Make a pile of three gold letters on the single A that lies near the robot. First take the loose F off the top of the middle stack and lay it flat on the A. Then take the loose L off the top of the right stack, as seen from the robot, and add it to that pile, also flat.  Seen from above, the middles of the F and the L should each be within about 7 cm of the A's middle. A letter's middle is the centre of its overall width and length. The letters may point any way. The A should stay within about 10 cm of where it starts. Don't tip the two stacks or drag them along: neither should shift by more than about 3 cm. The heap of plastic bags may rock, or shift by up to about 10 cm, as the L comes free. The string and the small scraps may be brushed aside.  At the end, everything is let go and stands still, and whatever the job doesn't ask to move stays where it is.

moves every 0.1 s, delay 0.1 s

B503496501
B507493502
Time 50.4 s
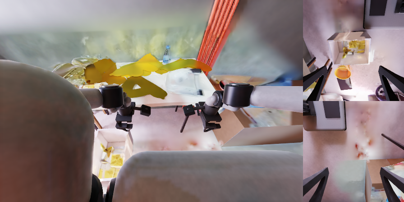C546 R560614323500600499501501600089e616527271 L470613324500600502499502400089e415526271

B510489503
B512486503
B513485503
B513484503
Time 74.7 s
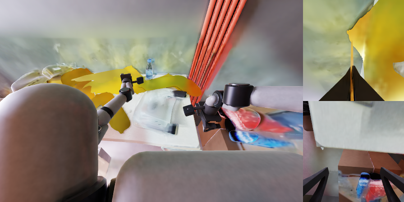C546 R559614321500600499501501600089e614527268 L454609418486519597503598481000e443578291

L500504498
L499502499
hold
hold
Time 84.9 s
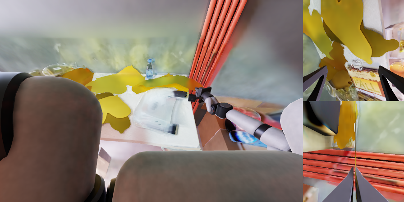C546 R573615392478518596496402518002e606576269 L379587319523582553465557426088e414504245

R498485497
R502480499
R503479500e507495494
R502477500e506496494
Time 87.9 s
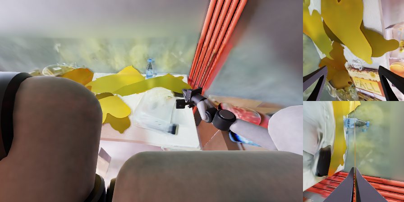C546 R535599361460521589492402520001e612572258 L379587319523582553465557426088e414504245

R446498492502496500499
R447496497503497500499
R443501494500496501499
R443502495500497501499e468521521
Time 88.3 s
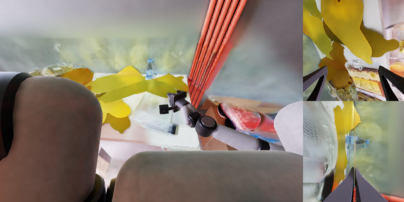C546 R511601358455522587490402519001e601581265 L379587319523582553465557426088e414504245

R444499496501497501499e467517523
R444498495501496501499
R446498495501497501499
R448502493501497501499
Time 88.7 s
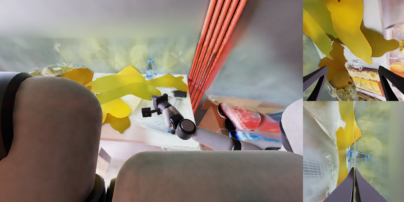C546 R491603356451521585489402519002e588589271 L379587319523582553465557426088e414504245

R451503492501497500499
R456505492500498500499
R458506490
R462508489500499501499
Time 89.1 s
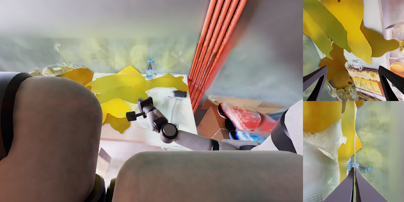C546 R474605353449522584488402518002e576594274 L379587319523582553465557426088e414504245

R465511487499498500499e473507504
R468514486e475506502
R470512487499500500499
R472509488
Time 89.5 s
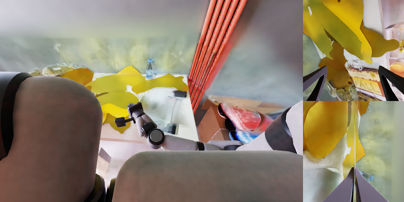C546 R465611349449524583486403520002e567596275 L379587319523582553465557426088e414504245

R473509486
R484506492
R493499496
R497496499
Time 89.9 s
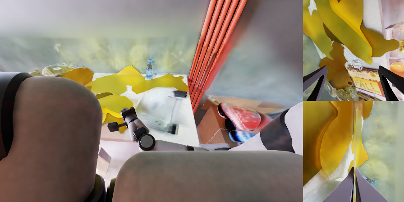C546 R458615346449526582486403522002e561598274 L379587319523582553465557426088e414504245

R497496499
R497496499
R498496499
R498498498
hold
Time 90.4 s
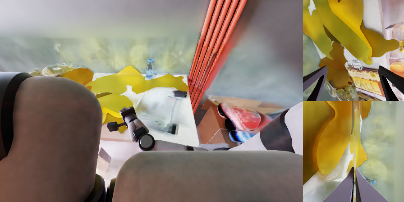C546 R458614346449525582487403521002e561598274 L379587319523582553465557426088e414504245

hold
hold
hold
hold
R500501500498499499532
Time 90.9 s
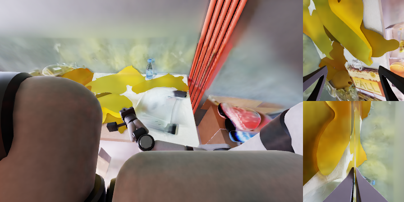C546 R458614345449524582487403521005e560598274 L379587319523582553465557426088e414504245

R499502501496499498532
R498504501495499497540
R497502501495499497527
R497501501496499498540
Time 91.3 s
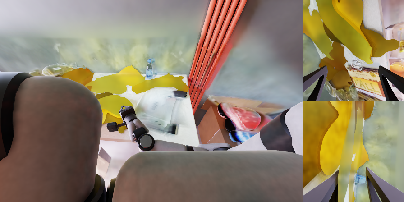C546 R457615345449529581484404524050e560598274 L379587319523582553465557426088e414504245

R497501501496499498529
R503501493495500498525
R508500485495500498513
R514500477495499498507
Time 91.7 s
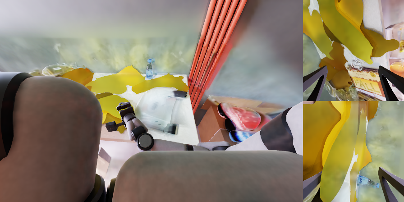C546 R457614342449534579483406529088e562597275 L379587319523582553465557426088e414504245

R521505476496500496500
R522503475496500496500
R520502474496500497500
R518485479494500495500
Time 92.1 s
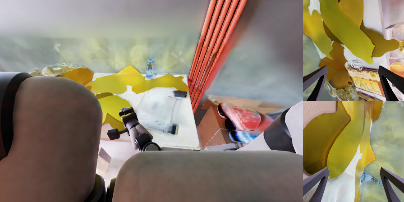C546 R465615330451541576478409535089e569594275 L379587319523582553465557426088e414504245

R516470482490500493500
R511460492492500494500
R508463496494500495500e502475531
R504483497496500496500e500483520
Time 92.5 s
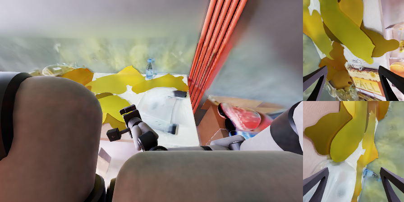C546 R469604326455553572472415545089e572590279 L379587319523582553465557426088e414504245

R500490500
hold
hold
hold
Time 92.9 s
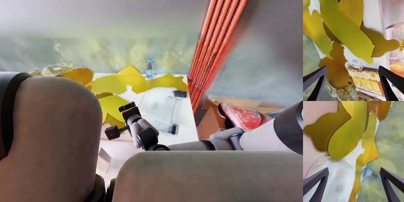C546 R469601326454553572471415545089e572587283 L379587319523582553465557426088e414504245

hold
hold
hold
hold
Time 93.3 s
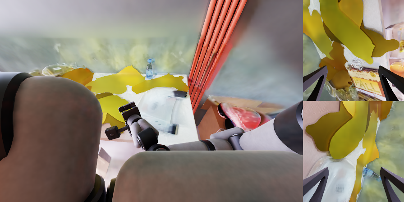C546 R469602325455554571471416545089e572587283 L379587319523582553465557426088e414504245

hold
hold
hold
hold
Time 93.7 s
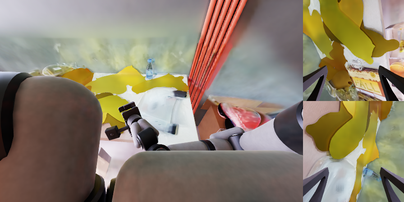C546 R469602325455554571471416545089e572587283 L379587319523582553465557426088e414504245

hold
hold
hold
hold
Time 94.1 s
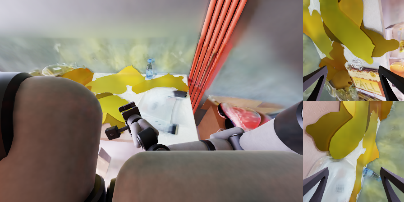C546 R469602325455554571471416545089e572587283 L379587319523582553465557426088e414504245

done
